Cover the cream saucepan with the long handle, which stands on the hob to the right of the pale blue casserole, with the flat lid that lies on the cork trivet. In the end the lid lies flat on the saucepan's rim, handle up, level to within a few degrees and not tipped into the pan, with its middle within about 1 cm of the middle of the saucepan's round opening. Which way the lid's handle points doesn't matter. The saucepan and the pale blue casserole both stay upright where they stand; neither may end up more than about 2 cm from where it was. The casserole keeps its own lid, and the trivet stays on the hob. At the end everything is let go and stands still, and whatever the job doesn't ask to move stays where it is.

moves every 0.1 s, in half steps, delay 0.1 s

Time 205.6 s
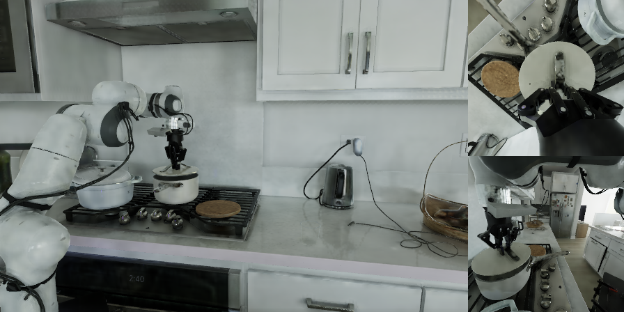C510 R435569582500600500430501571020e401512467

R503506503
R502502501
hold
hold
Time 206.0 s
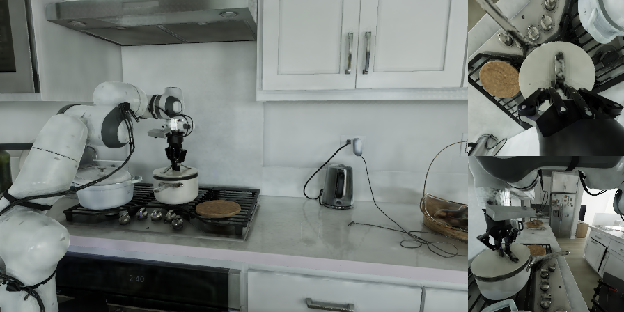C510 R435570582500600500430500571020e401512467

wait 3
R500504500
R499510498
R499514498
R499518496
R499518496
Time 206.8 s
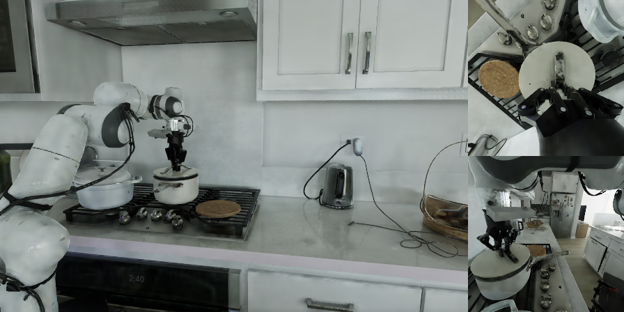C510 R435570582500600500430500571020e401512467

R498516494
R498512494
R498510494
R500506494500500500524
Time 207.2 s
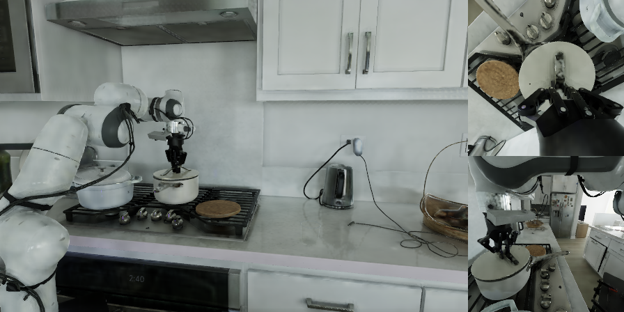C510 R435572582500600500430500571020e402512467

R500504494500500500524
R500504492500500500523
R497506490498500501514
R497508488498500501506
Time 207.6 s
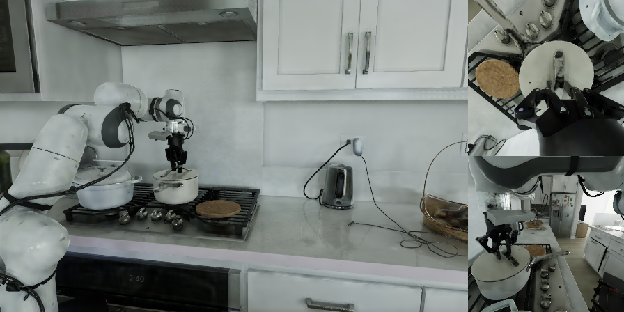C510 R436572583500600501430500571041e402512467

R497510488
R497508490
R498506492
R499502496
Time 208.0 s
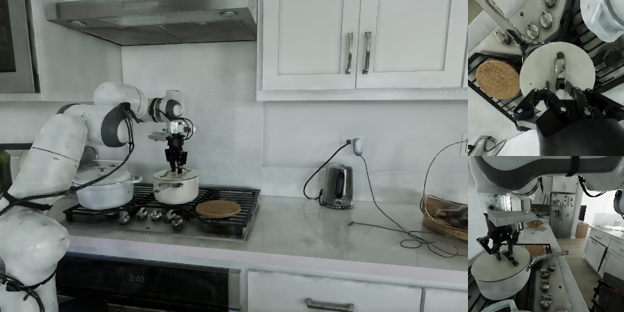C510 R435573582500600500430500571044e401511467

hold
hold
hold
R499474502501500502540
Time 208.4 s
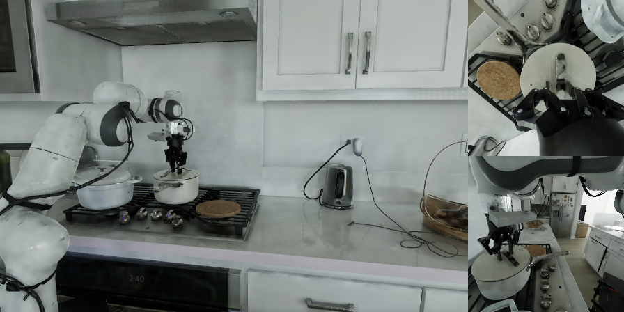C510 R435573581500600500430500571044e401511466

R499450502501500502540
R496414491501500502539
R490386478499500502531
R482386463497498503522
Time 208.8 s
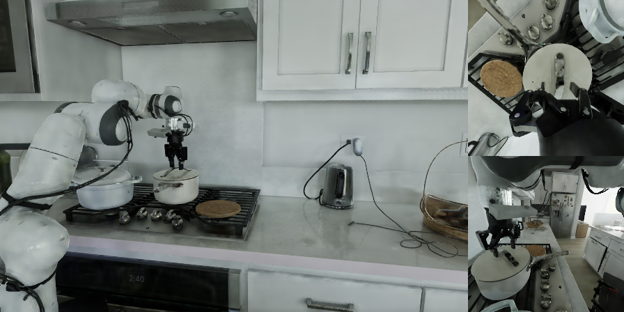C510 R436567581501600501430500572070e401510465

R475398453497498503513
R478436464
R484468477497498505500
R489492490495498505500
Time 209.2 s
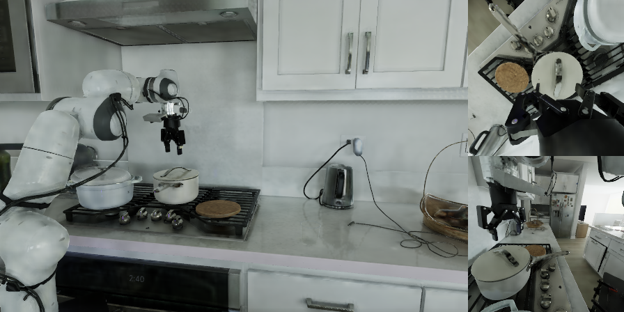C510 R434552576503600502431500572087e399507462

R492506494495498505500
R493510496495498505500
R493508496495498505500
R494504500495498505500
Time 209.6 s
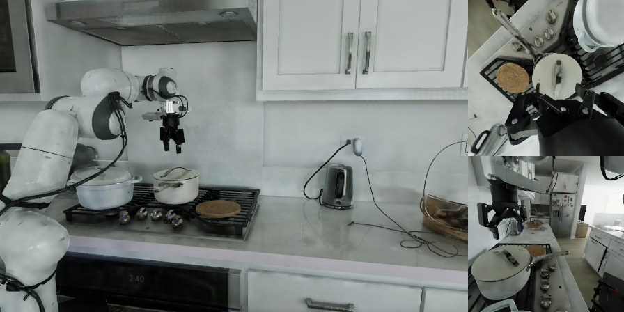C510 R433551575502600501431501572087e398506461

R497502503
R500500506
R503498510
R502496508
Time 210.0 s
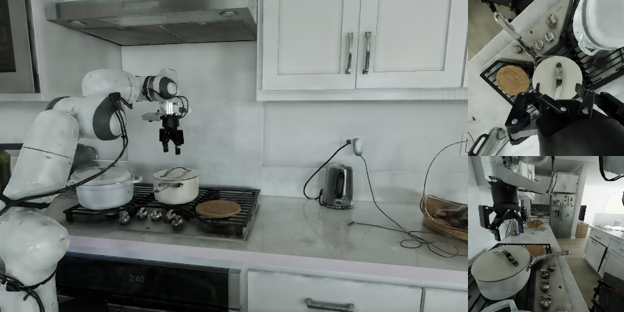C510 R433552574500600499430501572087e399507462

R502496506
R499496504
hold
hold
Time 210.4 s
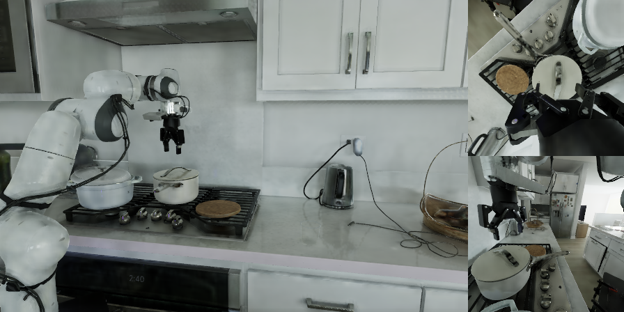C510 R433552574500600500430500571087e399507463

hold
hold
hold
hold
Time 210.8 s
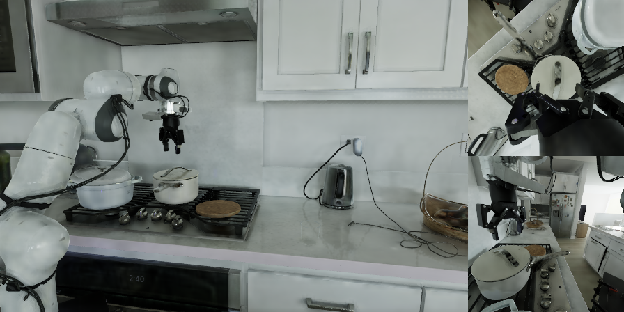C510 R433552575500600500430500571087e399508463

hold
hold
hold
hold
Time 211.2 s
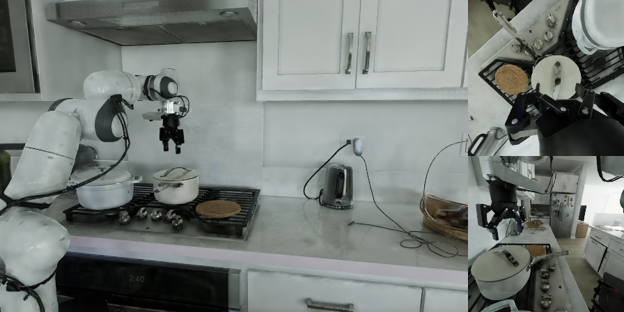C510 R433552575500600500430500571087e399508463

hold
hold
hold
hold
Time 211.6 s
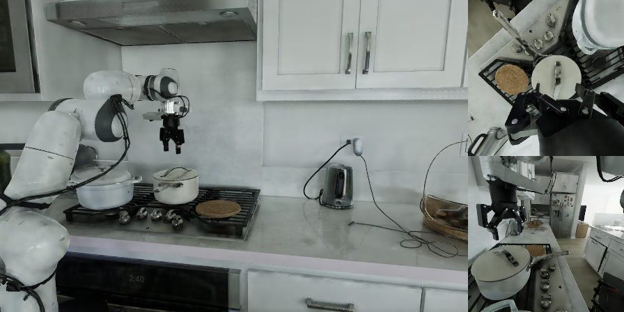C510 R433552575500600500430500571087e399508463

hold
hold
hold
hold
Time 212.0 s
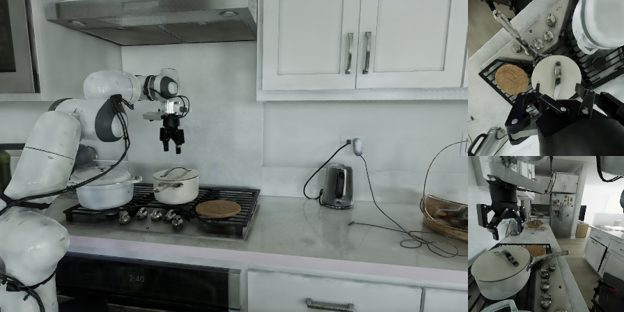C510 R433552575500600500430500571087e399508463

done
